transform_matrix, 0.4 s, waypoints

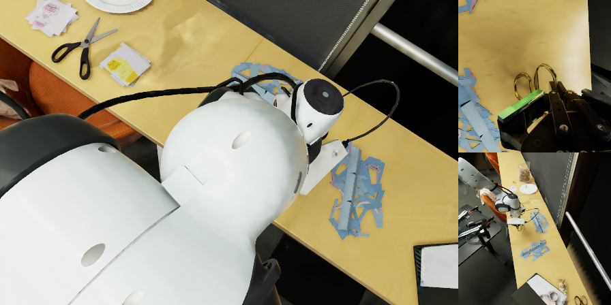R 413 -422 63, 0 0 -100, -66 75 0, 8. Camera 156 -197 852, 34 -16 -93, -5 -99 15
matrix: -0.748 -0.664 -0.002 0.413 -0.664 0.748 0.005 -0.422 -0.002 0.005 -1.000 0.063; gripper: 0.008

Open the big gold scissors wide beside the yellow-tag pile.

matrix: -0.975 -0.221 0.000 0.487 -0.221 0.975 0.003 -0.301 -0.001 0.003 -1.000 0.062; gripper: 0.000
